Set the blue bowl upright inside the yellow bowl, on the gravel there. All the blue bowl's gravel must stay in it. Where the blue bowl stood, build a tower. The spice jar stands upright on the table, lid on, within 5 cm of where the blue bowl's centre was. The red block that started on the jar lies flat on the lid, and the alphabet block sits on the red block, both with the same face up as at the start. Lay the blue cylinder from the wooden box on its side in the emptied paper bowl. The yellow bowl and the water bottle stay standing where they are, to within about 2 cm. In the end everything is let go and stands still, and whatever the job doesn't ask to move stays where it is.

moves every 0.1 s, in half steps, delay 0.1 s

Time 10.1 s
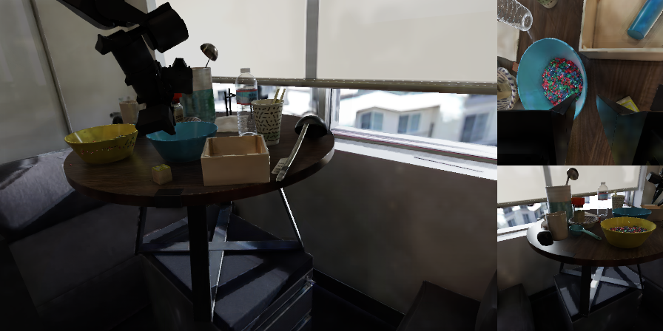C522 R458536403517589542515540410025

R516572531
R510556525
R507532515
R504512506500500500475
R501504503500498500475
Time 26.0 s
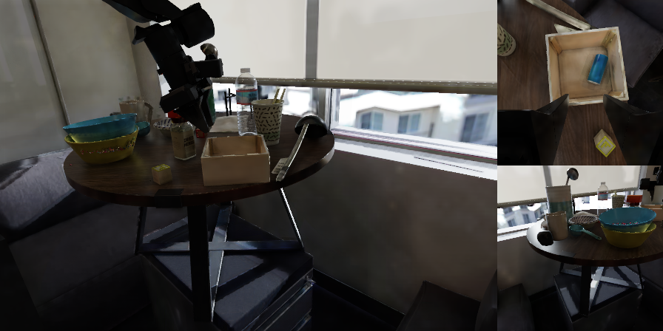C522 R479534396536593496489500401043

R534504487488544515500
R522504493492528510500
R514502496496518505500
R506500500497508501500
hold
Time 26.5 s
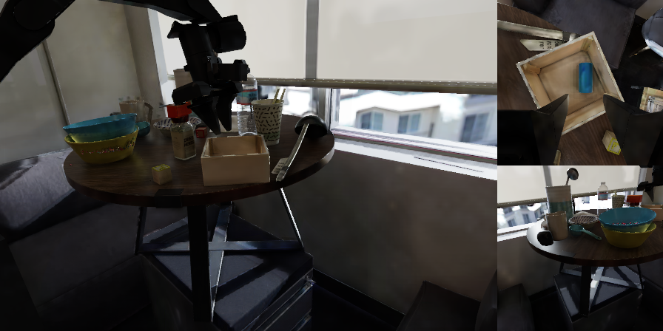C522 R486535394524595479462490408043

hold
hold
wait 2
R505518493500498500500
R507538487499498502500
R508558484
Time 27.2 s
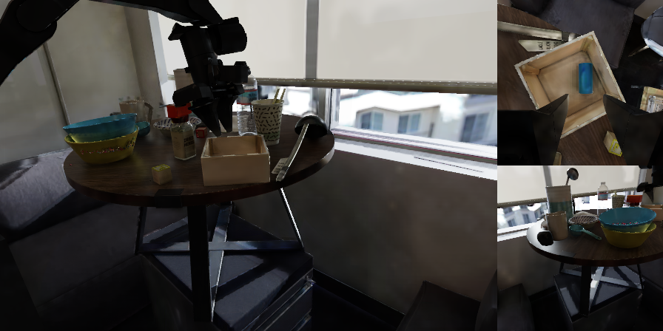C522 R487538393524595479461489408043

R509568486497498501500
R510568489
R510562489
R507542492
R504528495
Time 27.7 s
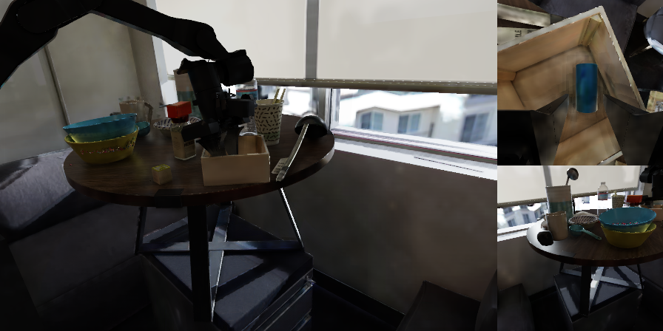C522 R489553390523595478462488408043

R501514498499500502460
R500506500499500502460
R500500500500500500472
R498500499500500500477
R500500500500500500477
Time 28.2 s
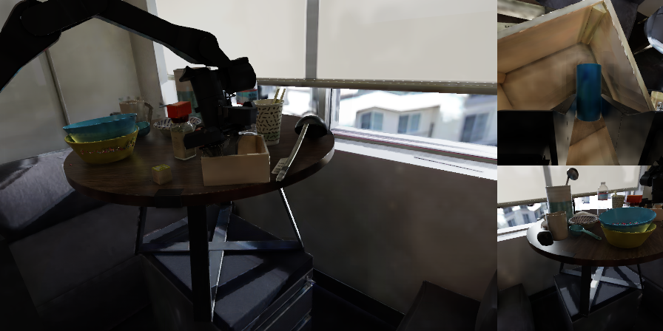C522 R489555389523595478462487408024

R500500500500500500477
R495482507
R493468508
R495438515
R495420515
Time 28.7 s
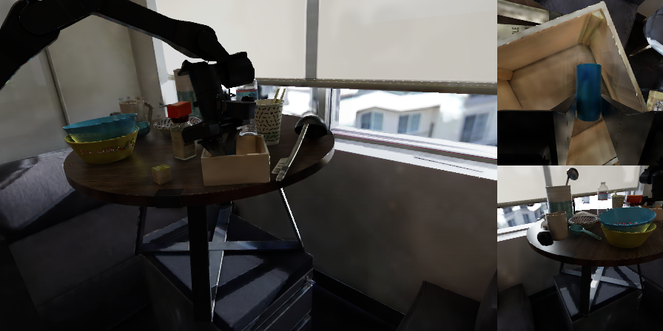C522 R488553390522595478463487408024

R495428513
R496442511
R498472506
R500490500
hold
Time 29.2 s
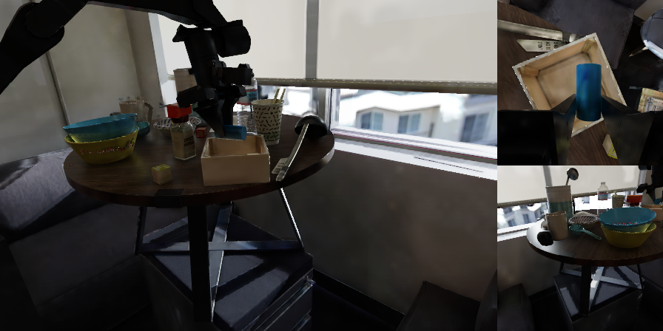C522 R487537393523595478463488408024

hold
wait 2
R495494520503490499490
R490490541503478497490
R481480572505462493490
R475472595505452491490
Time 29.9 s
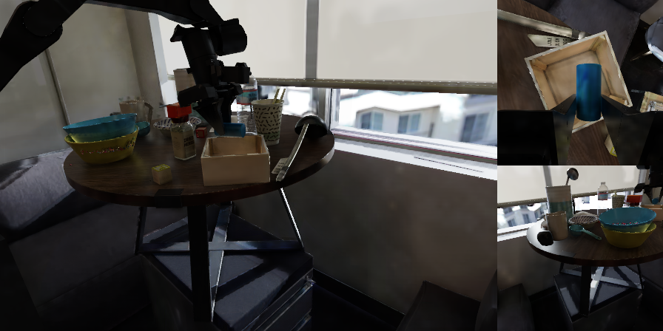C522 R486536399526595482472489405024

R467468611508442490490
R464468619508436488490
R462470620508434488490
R459474621508434488490
R448484615508438488490
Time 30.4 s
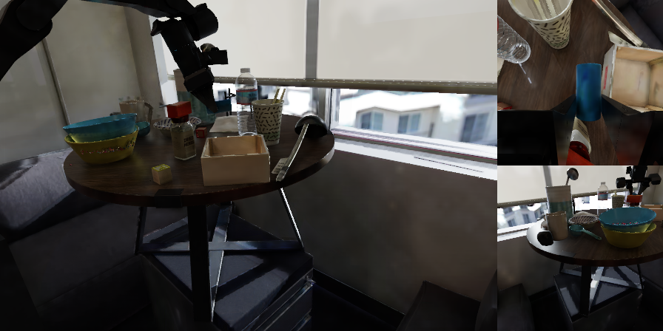C522 R478529427538592506523497403024

R439496612508442490490
R429514604505446493490
R421520602504448495490
R418526598504450495490
R419530596504452495490
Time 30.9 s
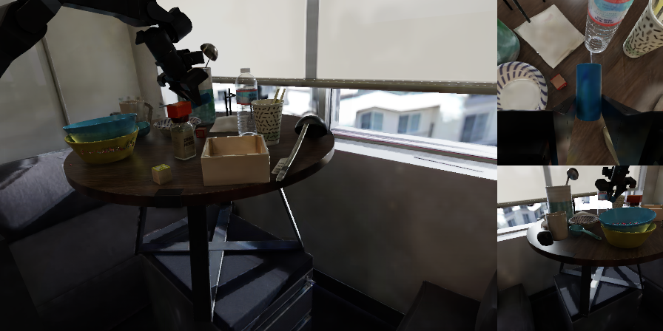C522 R461531454535589530566499425024

R420538593506452496490
R421546591508454496490
R435560576506460496490
R444570563505466498490
R466564537503480499490
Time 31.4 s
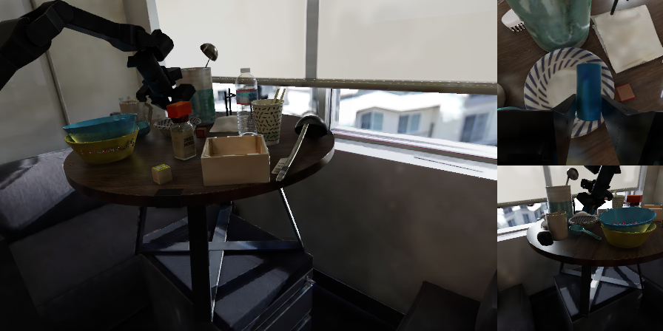C522 R443541474524586545588500453024

R485552518502490501490
R495532507
R499524502
R498510499
hold
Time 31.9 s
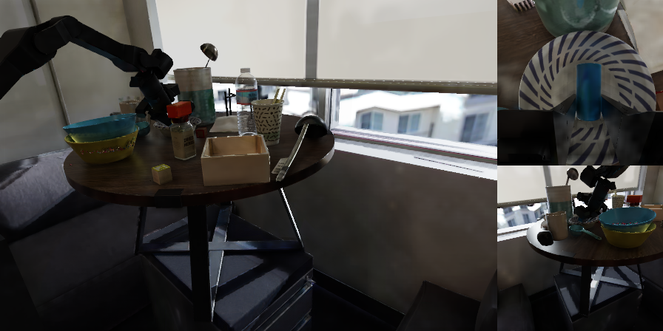C522 R438554478519585548592501462024

hold
hold
R499500502501500498520
R501500498500500500520
R500500500500500500518
hold
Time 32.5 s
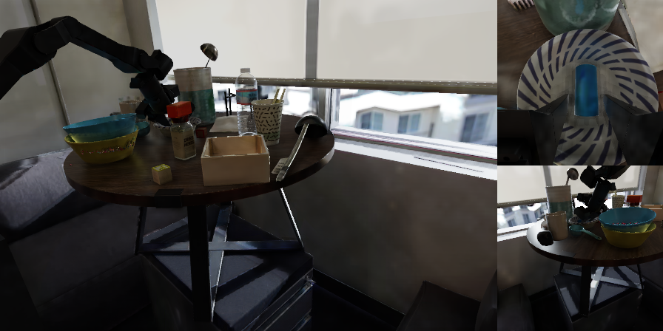C522 R438554478519585548593501462044

hold
hold
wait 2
R496482492500500500507
R495464485500500500507
R491442465500502500505
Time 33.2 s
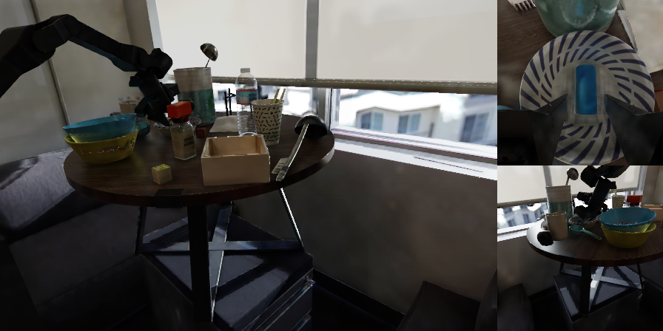C522 R438552477519585548593501462047

R491430448500506500500
R496434416497512501500
R502448393497516501500
R508458377497518501500
R511464374497520503500
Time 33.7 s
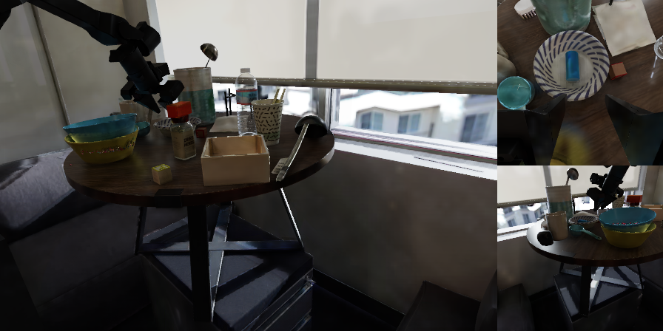C522 R438536459523586546589500455048

R508470376497520503500
R507476373499520502500
R506492370499518502500
R505504372499516504500
R515520374497514503500
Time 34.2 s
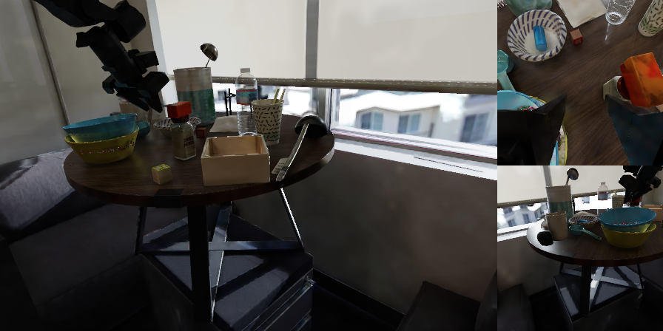C522 R440529427529587540580501440048

R525530377497512501500
R532536380498510499500
R533538382497508501500
R531536396497508501500
R530530409500508500500
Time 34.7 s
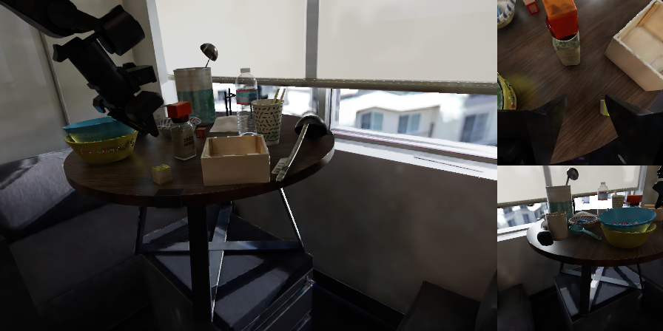C522 R447536397532588536574501433048

R520522439
R512516460
R503506484
R500502494
hold
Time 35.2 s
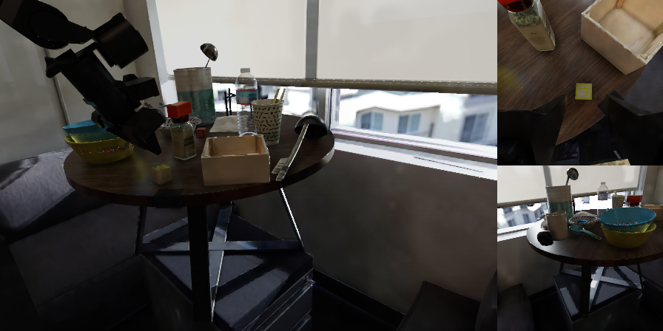C522 R451540385533588536572501431048

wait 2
R501524503499502502500
R505550504
R512566513
R517570519
R515552516
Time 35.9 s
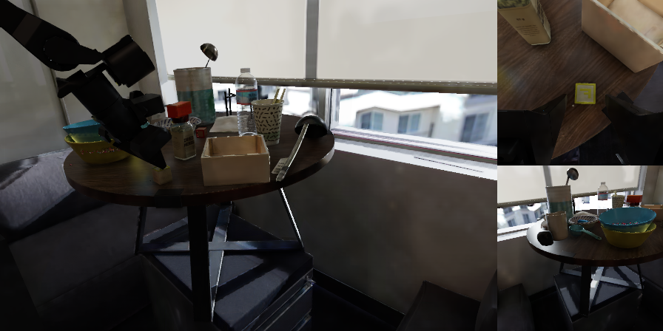C522 R452550387532588535572502430048

R509534510
R505512504498500499460
R502502501499500497460
R500500500500500500466
R500500500500500500477
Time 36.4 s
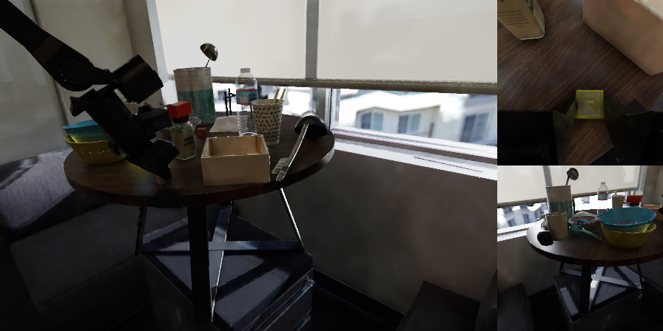C522 R454556388533588535572501431024

R500500500500500500477
R497502501500500500477
R500484500
R501470498
R502444501
R502430501
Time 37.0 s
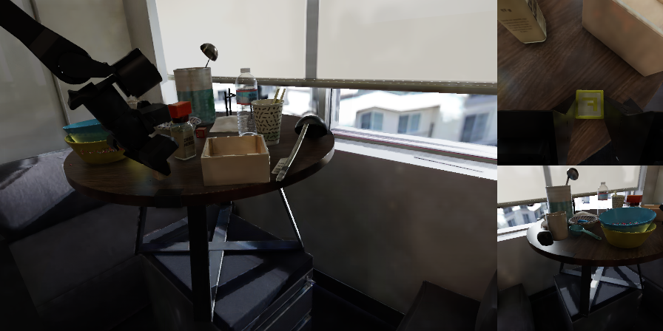C522 R454552388532588535572501431024

R502432501
R502446501
R500470500
R502488501
hold
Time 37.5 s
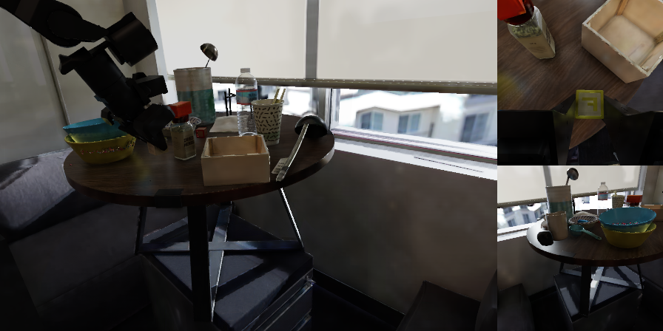C522 R454540388533588535572501431024

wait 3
R500486511500494500490
R499472525500490500490
R498454546500482500490
R498440561502476501490
R498426571502470501490
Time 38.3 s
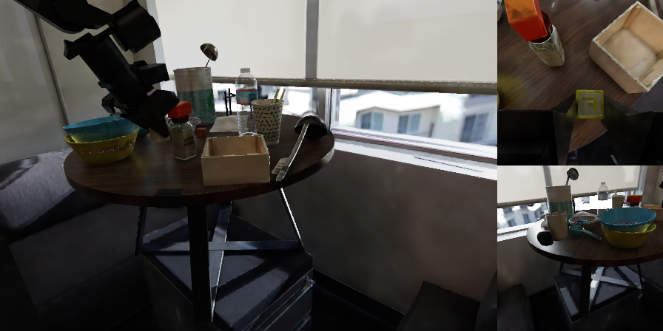C522 R454535393531588537576501435024

R498422578500468500490
R499430570498470499490
R498440559500476500490
R499460540499484502490
R498474529500488500490
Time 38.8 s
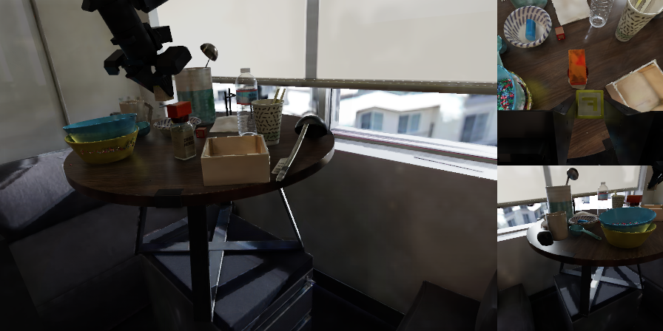C522 R454516411520588544590501457024

R500490513500494500490
R499498504
hold
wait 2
R506502519
R513504536
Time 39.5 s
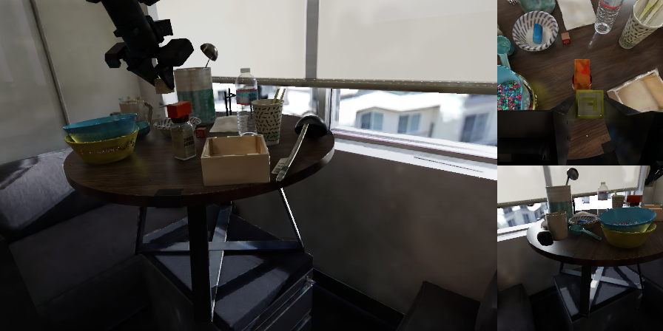C522 R454514414518588545592501460024

R516512550
R517522553
R513528536
R506530519
R502524507
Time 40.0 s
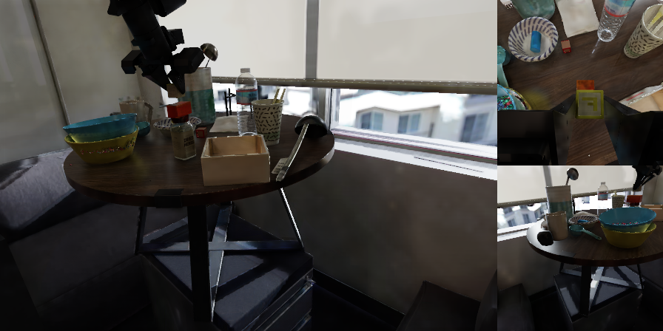C522 R457519425518588545592501461024

R500520500
R500510500
hold
hold
hold
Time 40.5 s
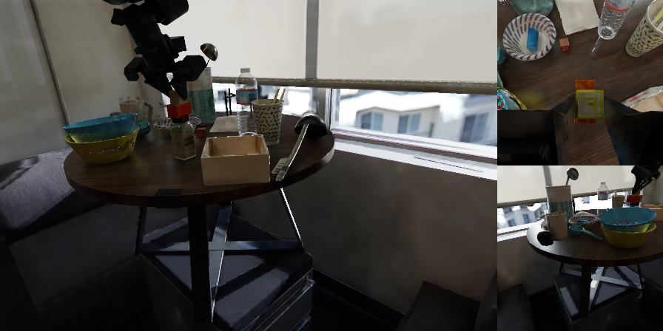C522 R458522425518588544592501461024

hold
R500498500500500500527
R498500499500500500527
R500500500500500500525
hold
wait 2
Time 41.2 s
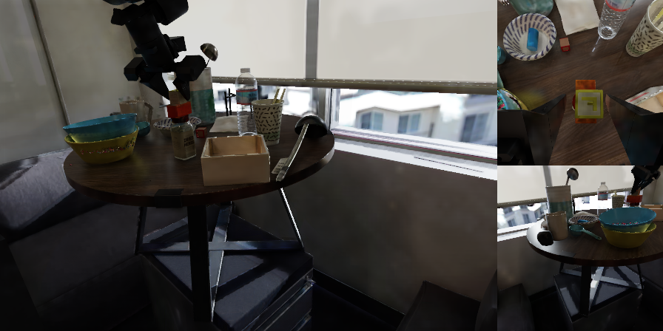C522 R458522425518588544592501461050

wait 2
R495482490500500500505
R492464480500500500505
R482444455500500500516
R472436435500500500513
R467444425500500500515
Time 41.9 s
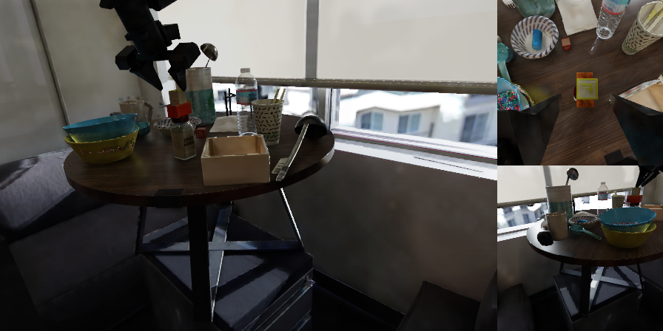C522 R455514419518588544592502460066

R467460427500498500508
R476476449500500500508
R485488469
R493496489
R499500496
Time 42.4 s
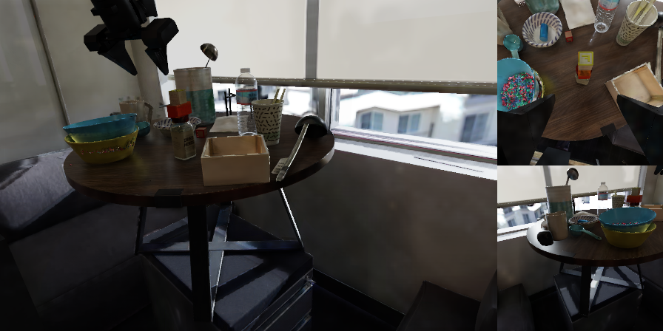C522 R449506406518588545592502460079

hold
hold
hold
hold
hold
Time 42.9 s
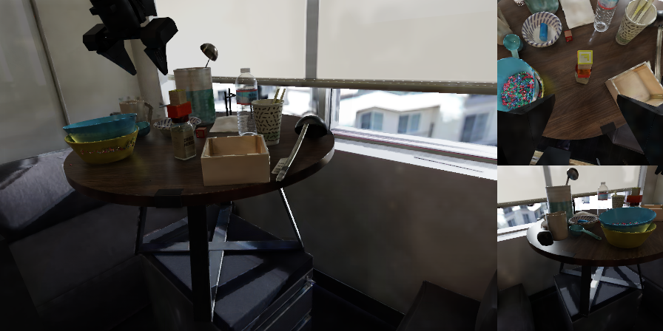C522 R449506406518588545592502460079

hold
hold
hold
hold
hold
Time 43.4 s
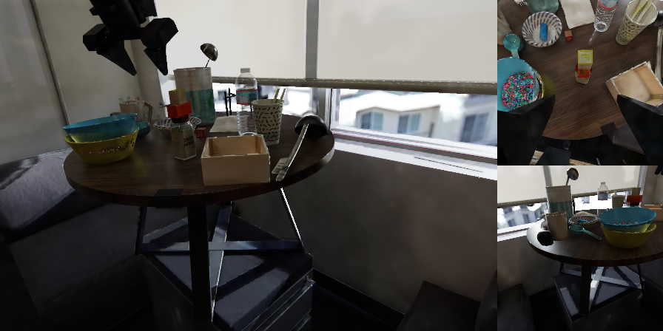C522 R449506406518588545592502460079

hold
hold
hold
hold
hold
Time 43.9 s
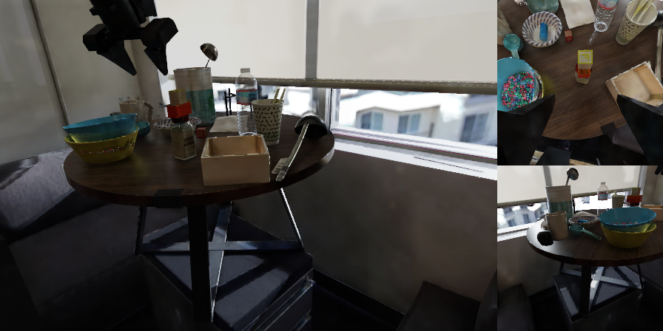C522 R449506406518588545592502460079

done
